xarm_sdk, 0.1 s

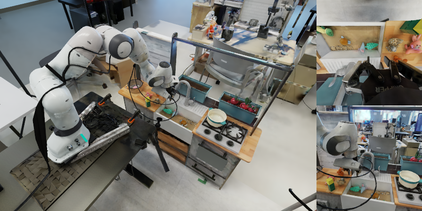R 654 -138 230, 19 2 -98, -3 100 2, 54. Camera -171 -677 1152, 56 42 -71, 60 -80 0
arm.set_servo_cartesian([654.4, -138.3, 229.8, 179.0, 10.7, -178.4])
arm.set_gripper_position(540)

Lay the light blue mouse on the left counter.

arm.set_servo_cartesian([660.8, -177.9, 227.5, 178.4, 13.9, -177.1])
arm.set_gripper_position(544)
